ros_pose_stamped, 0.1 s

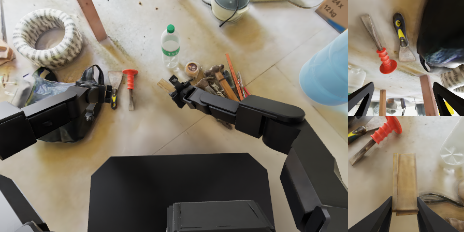R 476 8 104, 46 51 -73, 74 -68 -1, 34. L 463 310 178, 45 -8 -89, 18 98 0, 87. Camera 156 42 951, 24 -4 -97, -4 -100 3
right_pose: {position: {x: 0.4759, y: 0.0077, z: 0.1043}, orientation: {x: -0.852, y: -0.374, z: -0.334, w: 0.150}}
right_gripper: {position: 0.0344}
left_pose: {position: {x: 0.4626, y: 0.3098, z: 0.1779}, orientation: {x: 0.086, y: 0.968, z: -0.019, w: 0.235}}
left_gripper: {position: 0.0869}

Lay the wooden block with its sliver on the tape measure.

right_pose: {position: {x: 0.4846, y: -0.0115, z: 0.0946}, orientation: {x: -0.873, y: -0.330, z: -0.332, w: 0.134}}
right_gripper: {position: 0.0299}
left_pose: {position: {x: 0.4626, y: 0.3097, z: 0.1779}, orientation: {x: 0.086, y: 0.968, z: -0.020, w: 0.235}}
left_gripper: {position: 0.0880}
